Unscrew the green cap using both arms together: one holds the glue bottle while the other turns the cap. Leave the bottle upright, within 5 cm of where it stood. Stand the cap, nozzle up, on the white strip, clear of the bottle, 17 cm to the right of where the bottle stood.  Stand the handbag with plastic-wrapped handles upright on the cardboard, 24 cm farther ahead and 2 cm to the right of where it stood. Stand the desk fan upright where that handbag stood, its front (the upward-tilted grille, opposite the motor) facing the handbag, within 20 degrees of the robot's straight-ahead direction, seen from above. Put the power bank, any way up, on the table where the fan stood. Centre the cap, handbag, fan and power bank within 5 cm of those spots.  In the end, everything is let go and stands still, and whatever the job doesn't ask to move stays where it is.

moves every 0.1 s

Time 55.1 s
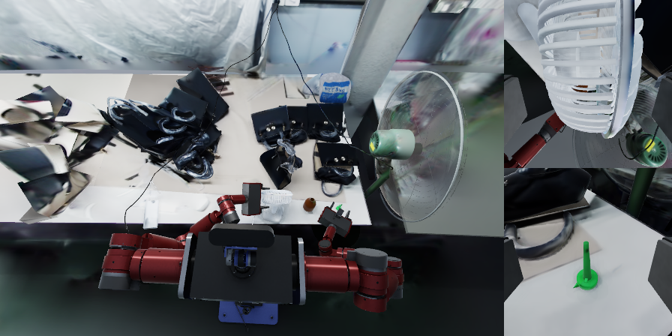C562 R615834366548542577585499447078e641784287 L515805367568567530503456590080e424793308

L465470487500505502500
L464472493501509505500
L462475498501513507500
L462474500501514507500
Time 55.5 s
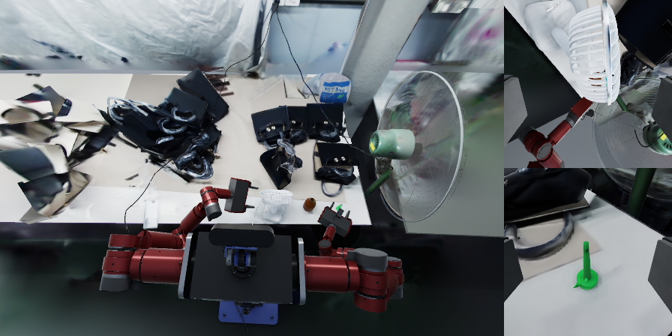C562 R615834366548542577585499447078e641784287 L498794364566573519522458588080e419790317

L462474501501514508500
L462474501501514508500
L462474501501513508500
L479485502501507504500
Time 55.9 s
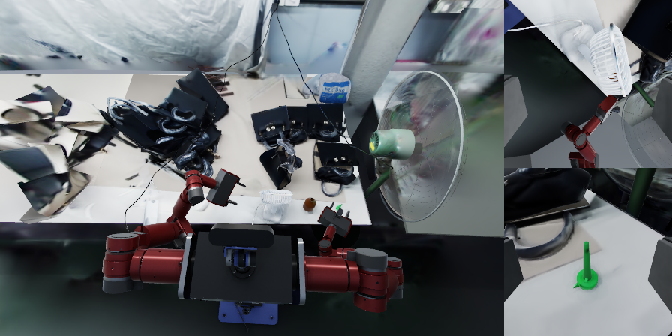C562 R615834366548542577585499447078e641784287 L483785364559580507544461581080e416783329

L497495503
L500500500
hold
L498502500e499501500
L493507502501501502500e495503499
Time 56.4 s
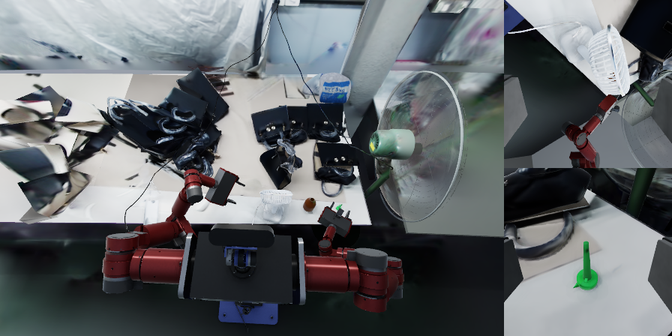C562 R615834366548542577585499447078e641784287 L482785364559581507545460580080e415783329

L486516504501502503500e489506497
L478524506501503504500e484510495
L471530507502504505500e479512493
L465535507502505505500e474514491
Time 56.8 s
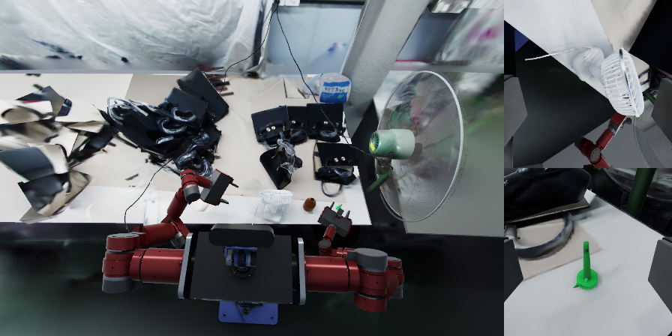C562 R615834366548542577585499447078e641784287 L472796368554584506552461576080e407787327

L458540506501506507500e470515489
L451543505502506508500e467514487
L445544503503507508500e463514484
L440545500502508509500e461512482
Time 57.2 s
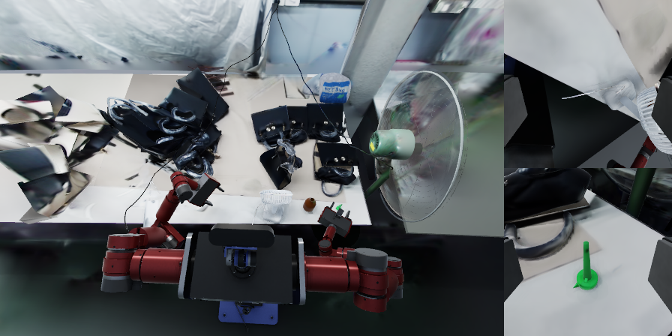C562 R615834366548542577585499447078e641784287 L450814370545589505565464567080e392793321

L436543498502509510500e460509481
L432540495502510510500e459507479
L429537492502510510500e459504478
L428533490502511511500e459501477
